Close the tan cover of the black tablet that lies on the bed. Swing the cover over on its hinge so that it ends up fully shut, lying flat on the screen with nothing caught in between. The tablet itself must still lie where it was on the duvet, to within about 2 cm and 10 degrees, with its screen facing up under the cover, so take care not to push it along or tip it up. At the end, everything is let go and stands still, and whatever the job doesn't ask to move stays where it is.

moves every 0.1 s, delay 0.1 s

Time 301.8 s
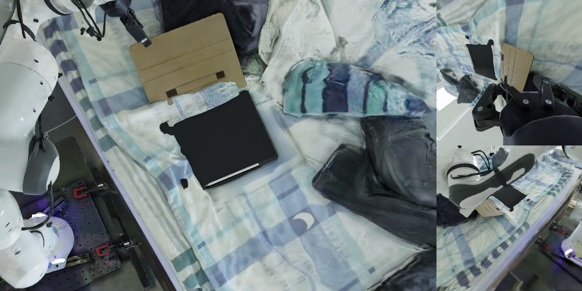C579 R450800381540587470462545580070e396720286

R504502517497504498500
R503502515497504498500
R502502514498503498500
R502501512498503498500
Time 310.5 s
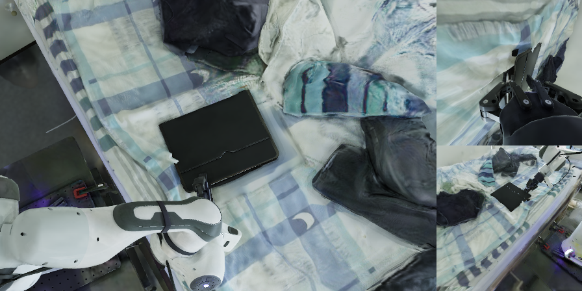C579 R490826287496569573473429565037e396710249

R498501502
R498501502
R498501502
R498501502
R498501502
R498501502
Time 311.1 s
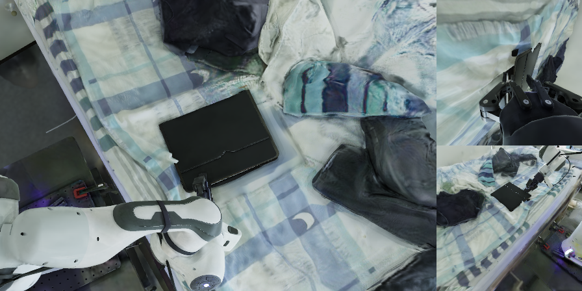C579 R490826287496569573473429565037e396710249

R499500501
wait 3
R500501497
R502501493
R504502489
R505502485
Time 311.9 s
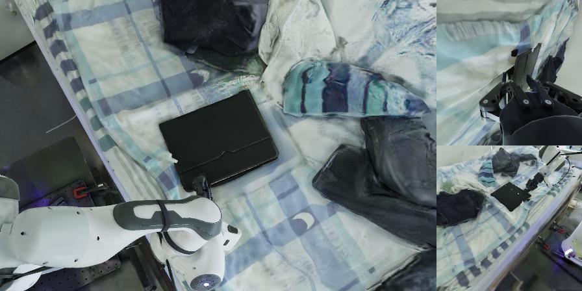C579 R490826287496569573472429565037e396710249

R508501481
R509498477
R512491474500500500507
R514484472500499500507
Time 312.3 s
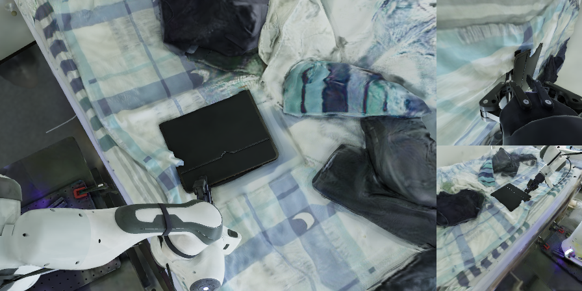C579 R490827284497569573473429565037e397710249

R515472469500499500521
R514463467499498500515
R513453468499499501529
R511445471498500502520
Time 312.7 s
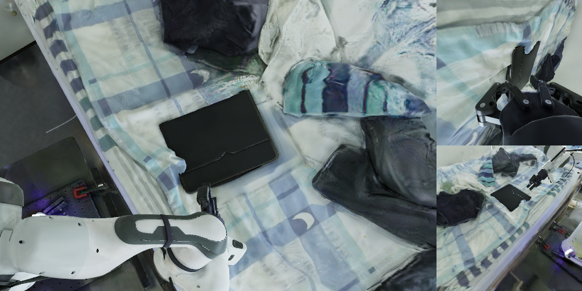C579 R494821278497568574472429564057e396710247

R508447475498500502528
R505451478498500502523
R502467483498500502514
R500482486498500502505
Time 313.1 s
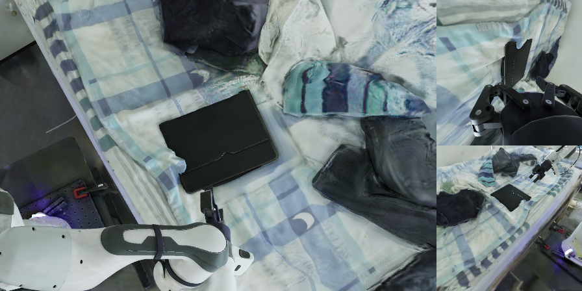C579 R497807274497567574471429564085e392708244

R499492488498500503500
R499497489498500503500
R499497488497501503500
R500497488497501503500
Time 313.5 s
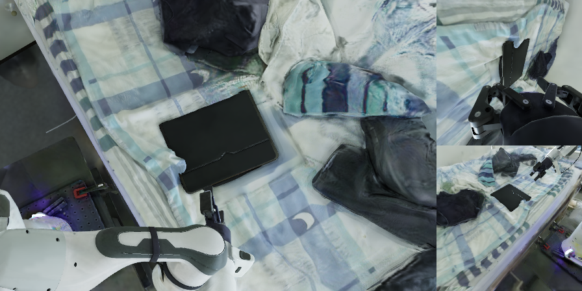C579 R496804273497567574471429564087e391708243

R500497490498501502500
R501496494
R501498497
hold
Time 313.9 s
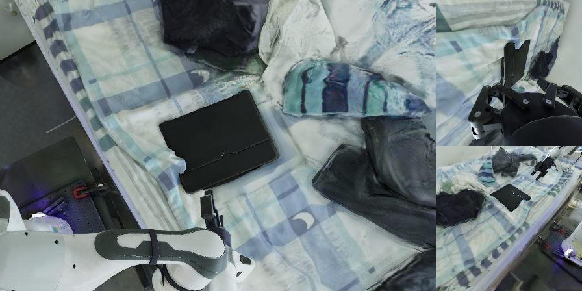C579 R496803270496568573473429565087e391708243

hold
hold
hold
hold
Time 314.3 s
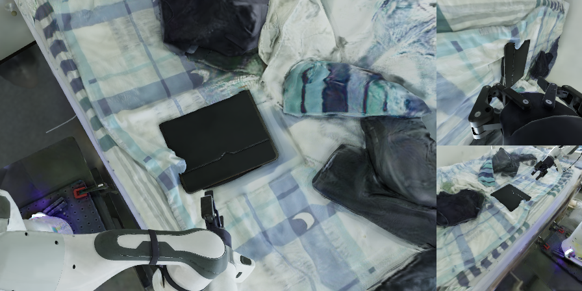C579 R497803270496569573473429565087e391708243

hold
hold
hold
hold
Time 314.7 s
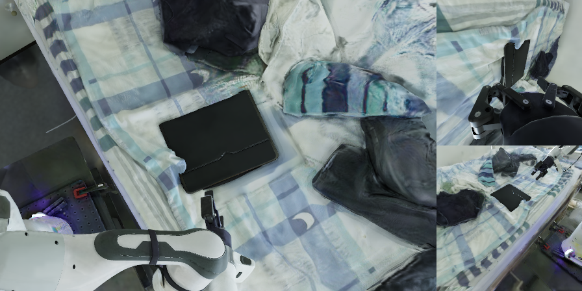C579 R497803270496569573473429565087e391708243

hold
hold
hold
hold
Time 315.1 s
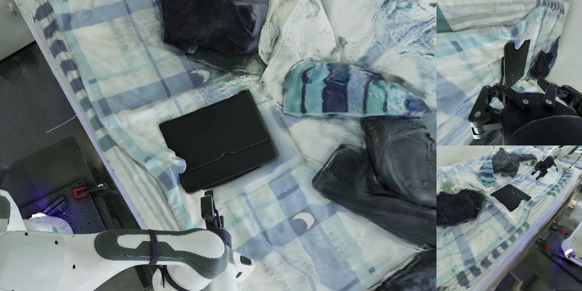C579 R497803270496569573473429565087e391708243

done
